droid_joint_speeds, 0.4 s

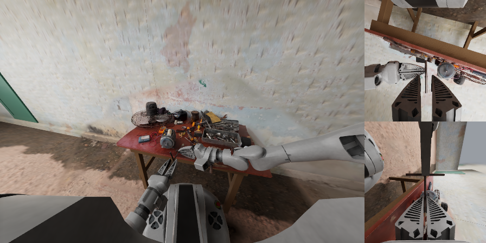R joints -1 -64 -128 -120 -28 -8 -15, 253 34 92, 50 80 -34, 12 32 94, 6. L joints 119 44 31 -118 147 31 -15, 170 80 89, 93 -36 0, 34 88 -33, 36. Base. Camera -244 23 561, 89 0 -46, 1 -100 0

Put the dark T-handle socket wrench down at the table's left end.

[0.00, 0.00, 0.00, 0.00, 0.00, 0.00, 0.00, 1.00, -0.08, -0.04, 0.02, 0.02, -0.02, -0.06, 0.00, 0.70, 0.000, 0.000, 0.000]
